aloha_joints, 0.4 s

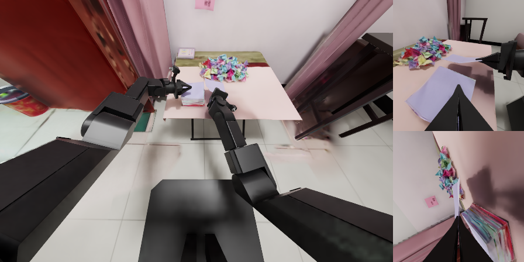R joints -21 -6 15 -79 -116 -18 -34, 698 -90 106, 94 -14 -32, -25 37 -89, 1. L joints 50 -13 -26 35 12 -64 2, 722 61 127, 36 -89 -27, -93 -37 0, 0. Torso joints 200. Base. Camera 216 23 526, 50 0 -86, 0 -100 0
[0.881, -0.224, -0.448, 0.615, 0.205, -1.109, 0.035, 0.00, -0.368, -0.109, 0.259, -1.379, -2.030, -0.313, -0.600, 0.01, 0.200, 0.000, 0.000, 0.000]

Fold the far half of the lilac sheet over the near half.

[0.881, -0.218, -0.448, 0.615, 0.205, -1.105, 0.035, 0.00, -0.359, -0.003, 0.365, -1.518, -1.947, -0.409, -0.571, 0.00, 0.200, 0.000, 0.000, 0.000]
